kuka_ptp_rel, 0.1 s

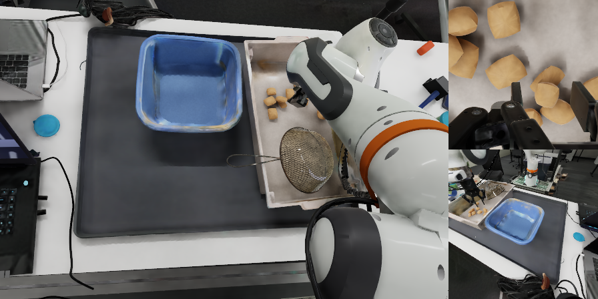R joints -10 32 -6 -100 14 134 -87, 656 -148 73, 4 10 -99, -88 48 1, 43. Camera 299 200 855, 23 -16 -96, -3 -99 16

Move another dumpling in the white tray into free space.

PTP_REL {A1 -0.14, A2 -0.06, A3 0.32, A4 -0.21, A5 0.47, A6 0.37, A7 0.12}
GRIP(42.1)
